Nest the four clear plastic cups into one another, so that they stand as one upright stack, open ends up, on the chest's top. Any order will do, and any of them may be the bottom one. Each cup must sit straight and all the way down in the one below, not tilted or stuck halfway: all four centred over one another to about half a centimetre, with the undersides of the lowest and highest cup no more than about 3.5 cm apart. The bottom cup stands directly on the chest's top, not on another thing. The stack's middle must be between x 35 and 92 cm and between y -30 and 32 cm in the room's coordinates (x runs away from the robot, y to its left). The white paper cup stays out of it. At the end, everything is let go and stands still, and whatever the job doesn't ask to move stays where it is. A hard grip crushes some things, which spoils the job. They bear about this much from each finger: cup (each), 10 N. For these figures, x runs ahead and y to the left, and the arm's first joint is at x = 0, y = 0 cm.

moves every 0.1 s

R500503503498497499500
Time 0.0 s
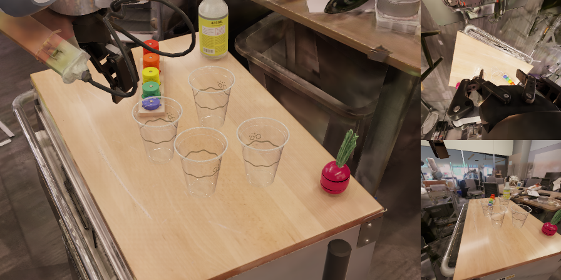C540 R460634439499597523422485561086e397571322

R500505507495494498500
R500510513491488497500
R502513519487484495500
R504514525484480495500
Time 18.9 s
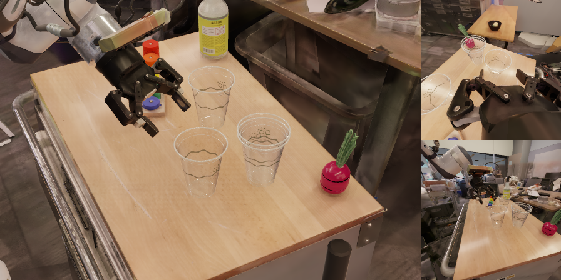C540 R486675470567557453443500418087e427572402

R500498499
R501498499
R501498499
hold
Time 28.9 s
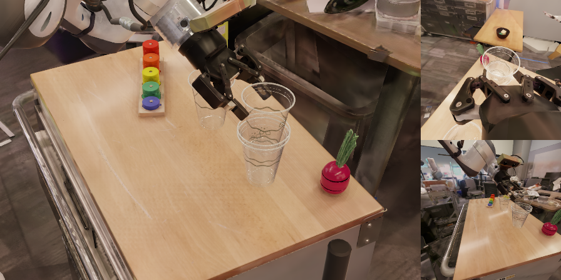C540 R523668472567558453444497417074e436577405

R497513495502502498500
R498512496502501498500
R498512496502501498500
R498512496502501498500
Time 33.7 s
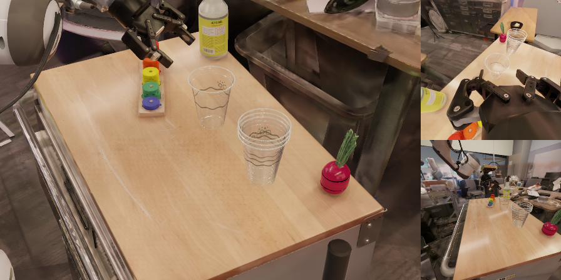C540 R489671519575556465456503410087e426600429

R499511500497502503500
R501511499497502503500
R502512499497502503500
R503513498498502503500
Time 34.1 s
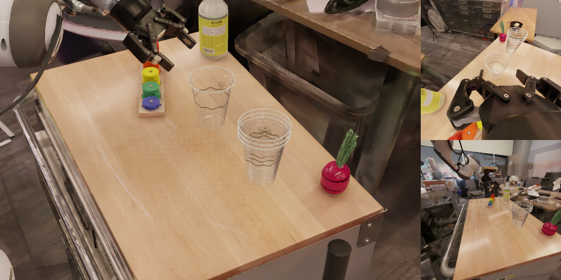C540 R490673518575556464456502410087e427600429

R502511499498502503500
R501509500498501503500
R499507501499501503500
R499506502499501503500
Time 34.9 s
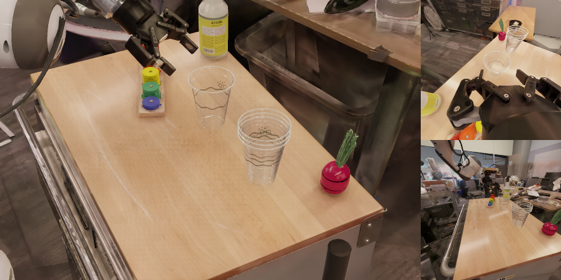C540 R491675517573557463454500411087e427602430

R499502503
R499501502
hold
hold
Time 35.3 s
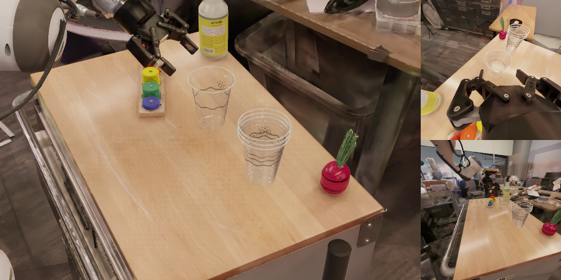C540 R491676519573558463455500411087e427603431

R499498499
R500498498
R500498497
R500499497
R500499497
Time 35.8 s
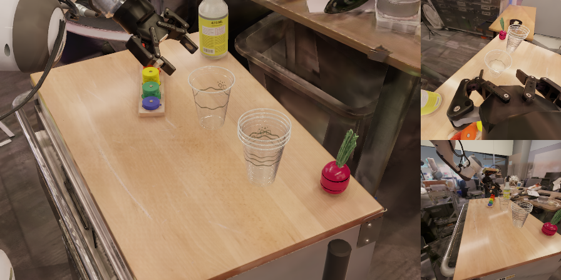C540 R491675518573558463455500411087e427603431

R500499498
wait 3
R502505497
R505511495
R510520493
R513527492
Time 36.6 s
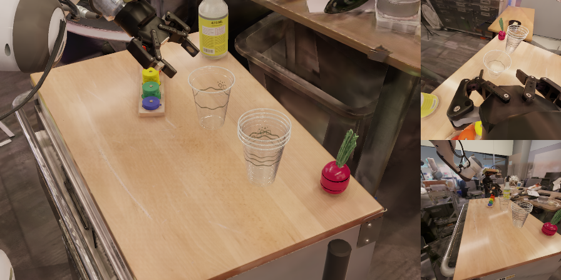C540 R492677517573557461454498411087e427603431

R512526494
R513525495
R512521496
R511518496503500499500
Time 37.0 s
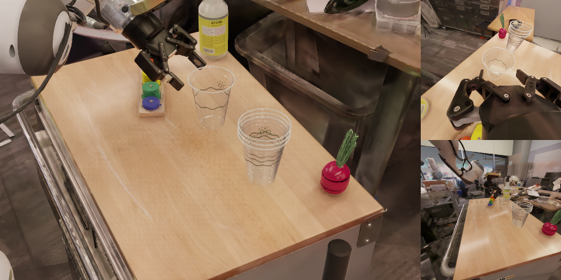C540 R495682515572557461454497411087e429604431

R510515497503500499500
R508513498504499499500
R508511498504499499500
R509508498504499499500
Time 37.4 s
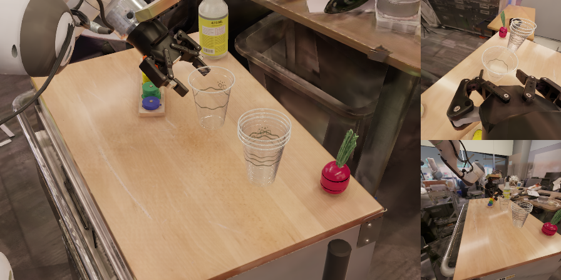C540 R497685514572557460454496411087e430605431

R511506497503499499500
R511505496503499499500
R509504497503499499500
R506503498503499499500
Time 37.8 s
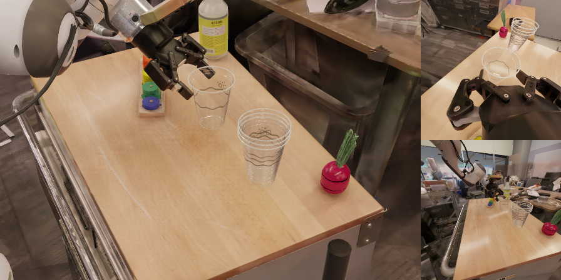C540 R499686513572557460454496412087e431605431

R503502499503499498500
R502501500503499498500
R502501500503499498500
R502501500503499498500
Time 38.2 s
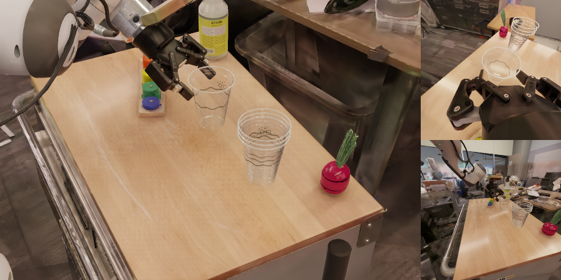C540 R499687513572557460453497412087e431604431

R502501500503499499500
R502499499
R502498499
R501498499
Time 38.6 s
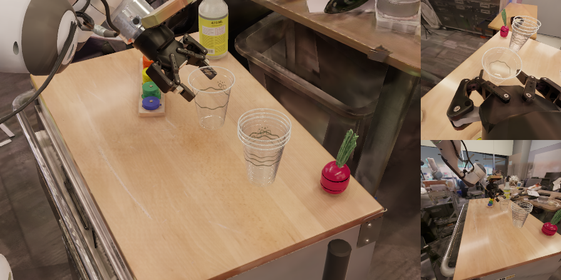C540 R500687513573557462454499411087e431603430

hold
hold
R499502501
R499502501
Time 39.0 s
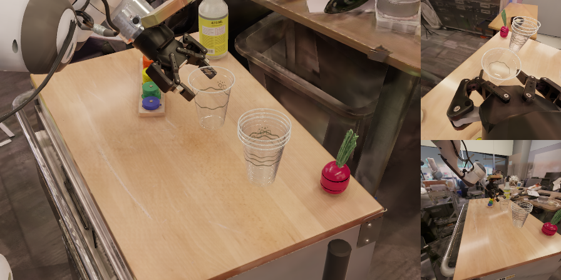C540 R500687512573558462454500411087e431602430

hold
hold
hold
R501500501500500499488
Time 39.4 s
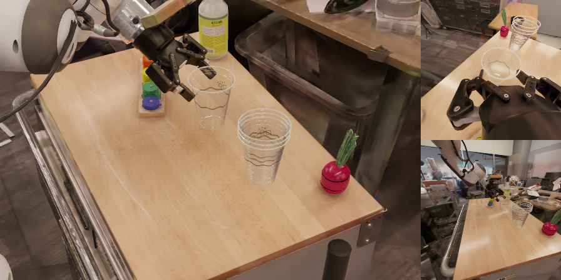C540 R500687512573558462454500411085e431602430

R500500501500500499488
R500500501500500500491
hold
R500490499
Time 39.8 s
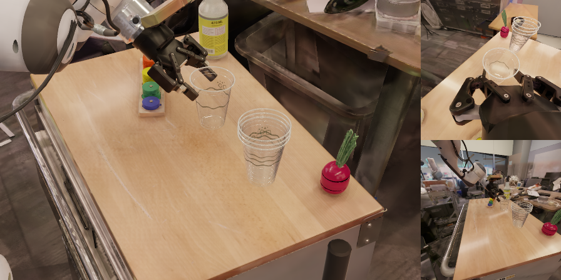C540 R500686513573557463454500411075e431602429

R500479499
R505461491
R509444482
R513438471
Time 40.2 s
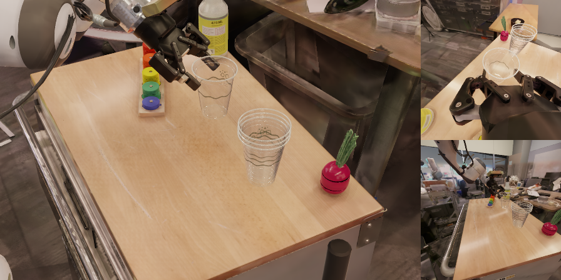C540 R502678512573558464454503411075e431598427

R515438462497500501500
R514445458496499501500
R513453457496499501500
R513460457496499501500
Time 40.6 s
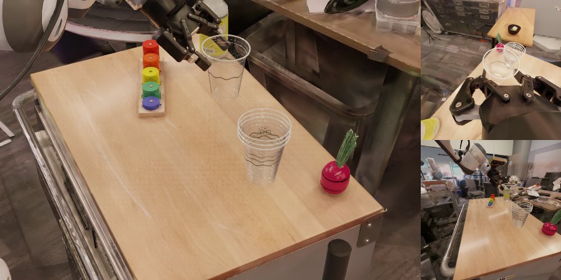C540 R507662504573558463453503412075e432587418

R514464458496498501500
R516468458497498501500
R517470459497497501500
R518472458498497501500
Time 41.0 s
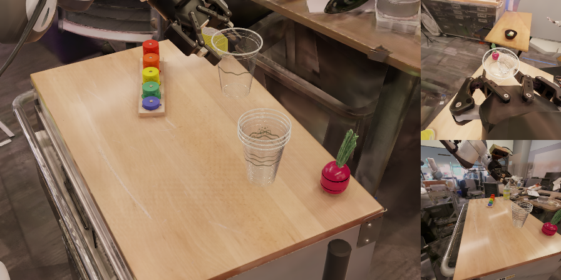C540 R512653493573557462452502412075e432579410

R518474457498497501500
R519478456498497501500
R518482457498497502500
R513487466498497502500
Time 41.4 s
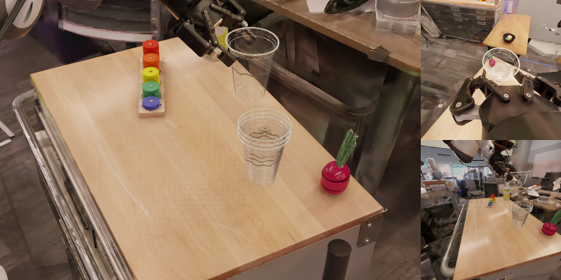C540 R517647483573557462452502412075e431573402

R511493470498497502500
R510497474498497501500
R510500476498497501500
R509500478498498501500
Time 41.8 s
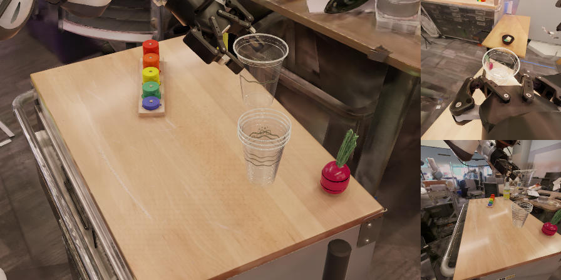C540 R520647476573557462453501412075e431570397

R507499484
R505501488
R504503492
R504505493
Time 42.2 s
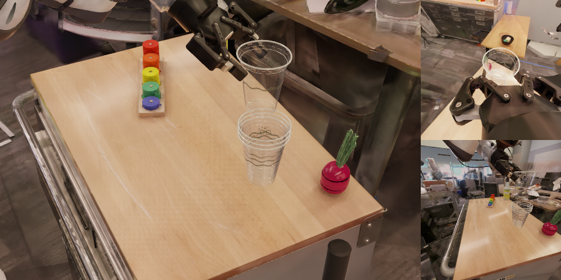C540 R521648473573557462453500412075e431569395

R504506493
R505506493
R505505493
R504502495
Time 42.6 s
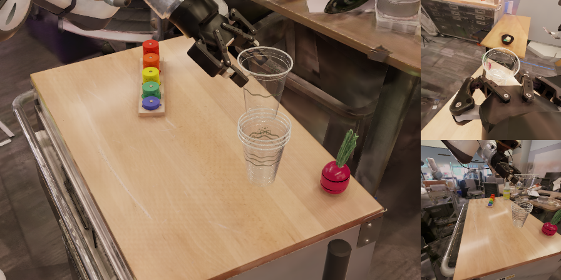C540 R521651472573557462454499411075e431569395

R503500496
R503499497
R503498497
R503498497
R503498497
R503498497
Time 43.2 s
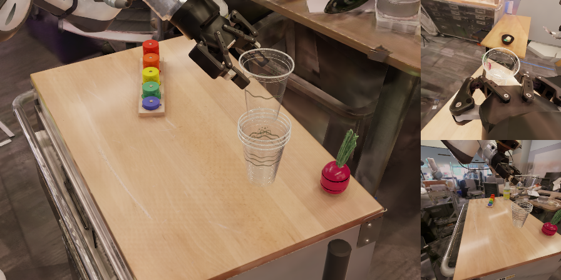C540 R522651472573557462454499411075e431569395

R501498497
R500498498
hold
hold
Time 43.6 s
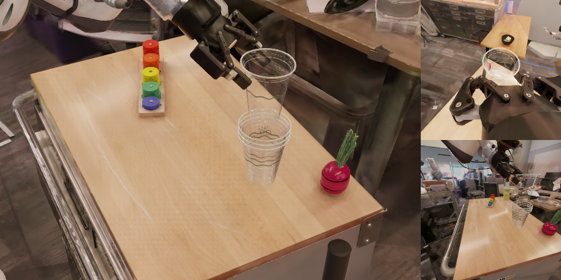C540 R522650471573557462454500411075e431568394

hold
hold
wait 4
R501509500
R501518500
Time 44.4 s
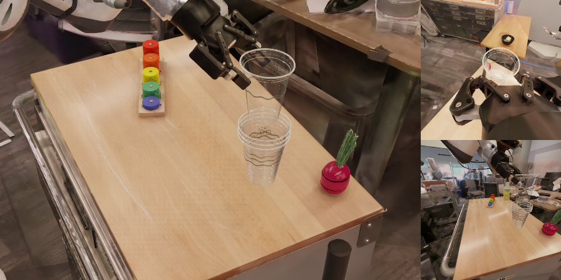C540 R522651471573557462454500411075e431568394

R501531500
R501539501
R502534502
R502531503
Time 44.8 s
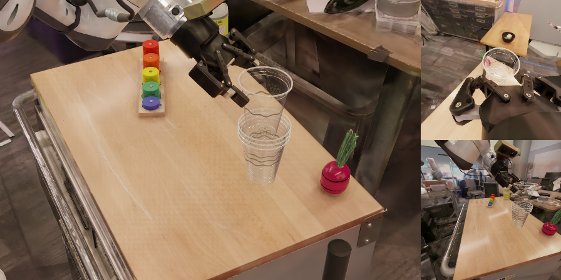C540 R522660470573557462454499411075e432570396

R503526503
R503523503
R502521503
R502517503
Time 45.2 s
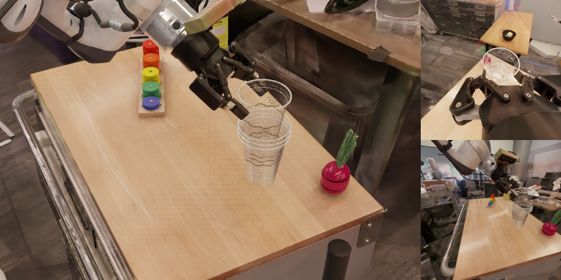C540 R522666470573557462454499411075e433571399

R502515503
R502513502
R503513502
R503513502
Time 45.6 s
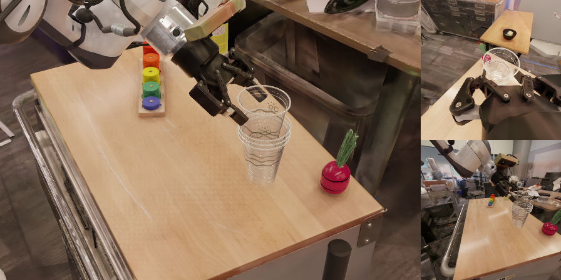C540 R522669470573557462454499411075e433572400

R503513502
R502510502
R502508502
R502506503
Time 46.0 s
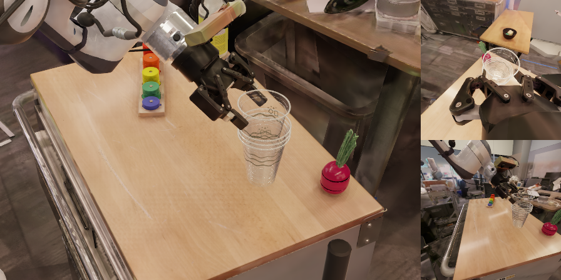C540 R522671470573557462454499411075e434573401

R502505503
R502504503501500500512
R502504502500500500512
R502503502500500500509
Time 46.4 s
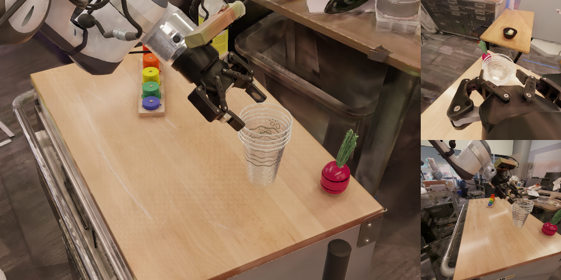C540 R522672471573557462455500411086e434573401

R502502501
R502501502
R502499502
R502499502
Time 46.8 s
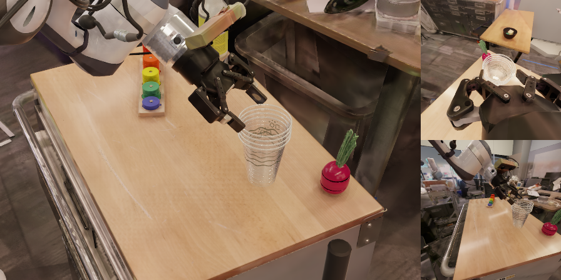C540 R522672471573557462454500411087e434573401

R501499501
hold
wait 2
R487499507
R474498514
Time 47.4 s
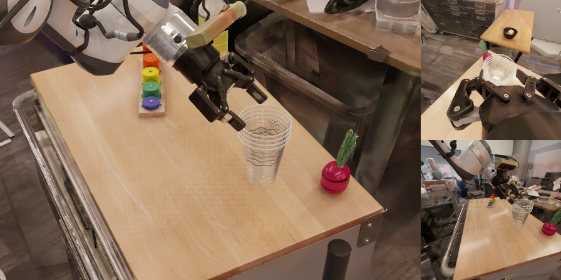C540 R522672472573557463455500411087e434573401

R467490517
R464482515
R468472510
R473464505500503501500
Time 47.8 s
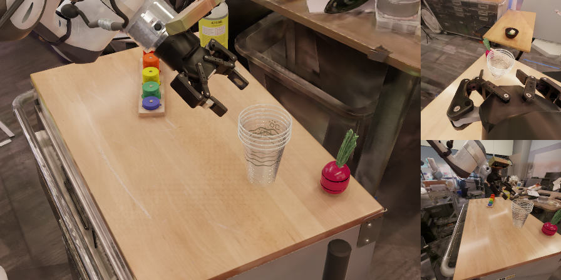C540 R514668478575557465457501410087e432573402

R480465500499503501500
R485469495499503502500
R489479492498502503500
R490488491498502503500
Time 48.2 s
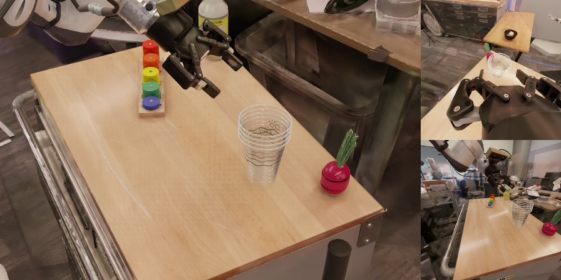C540 R512660480575556465456503410087e430572400

R491494491497502503500
R491496491497502503500
R491497491497501503500
R491497492497501503500
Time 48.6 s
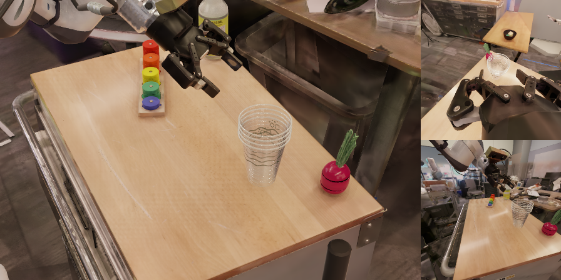C540 R511660479574557464455502411087e430571400

R492496493498501503500
R494496495
R497497497
R499499498
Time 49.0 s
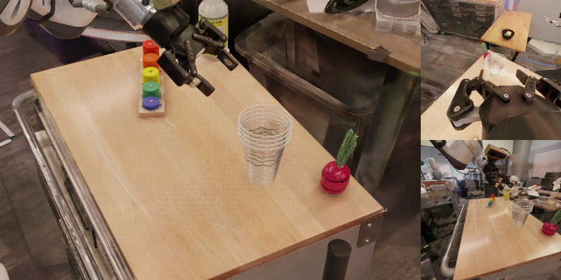C540 R509659478573558463454500411087e429571399

hold
R501502498
R501502499
R501502499
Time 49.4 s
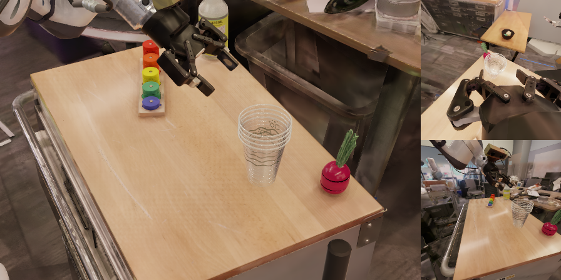C540 R509659478572558462454499411087e429571399

hold
hold
hold
hold
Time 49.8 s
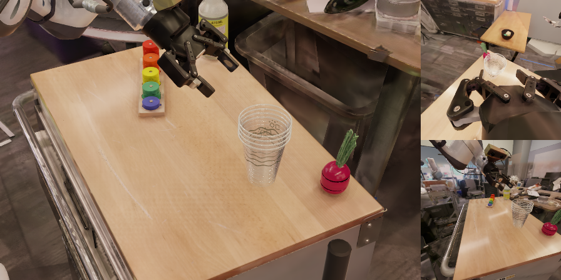C540 R509659478572558462454499411087e429571399

hold
hold
hold
hold
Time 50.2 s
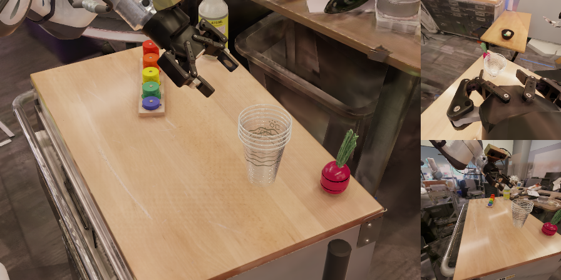C540 R509659478572558462454499411087e429571399

done
